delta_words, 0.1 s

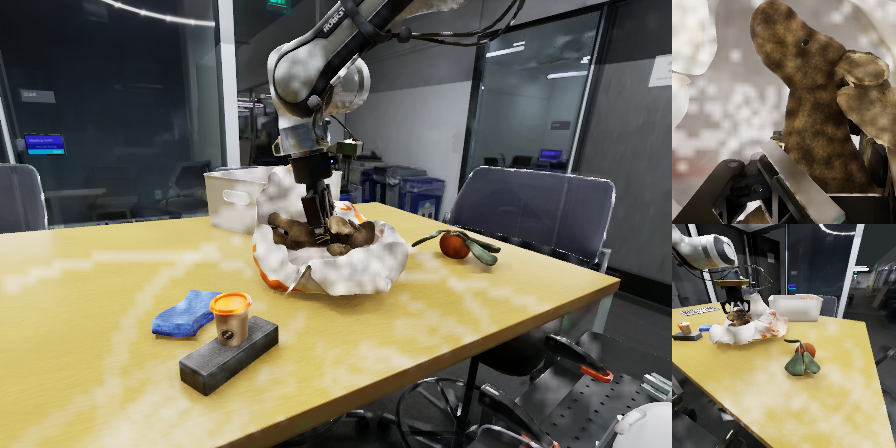R -11 199 638, 24 97 -2, -16 2 -99, 55. Camera 296, 1 26 96, 100 -4 0

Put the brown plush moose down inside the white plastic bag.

R right 1 down 35 away 3 tipnear 1 cw 1 close 39
